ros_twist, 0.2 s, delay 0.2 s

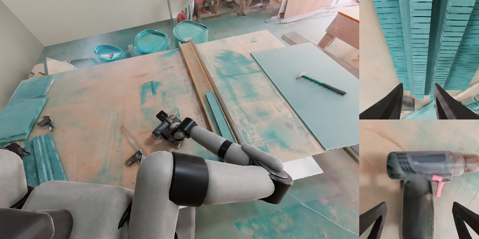R 376 -76 83, 35 49 -80, 81 -58 0, 78. L 181 657 113, 22 20 -96, -69 73 -1, 36. Camera 41 -221 733, 53 12 -84, 8 -99 -9

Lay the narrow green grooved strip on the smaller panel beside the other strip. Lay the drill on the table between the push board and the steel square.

right_twist: {linear: {x: 0.000, y: 0.000, z: 0.000}, angular: {x: 0.00, y: 0.00, z: 0.00}}
right_gripper: {position: 0.080}
left_twist: {linear: {x: 0.000, y: -0.003, z: -0.002}, angular: {x: 0.00, y: 0.00, z: 0.00}}
left_gripper: {position: 0.037}
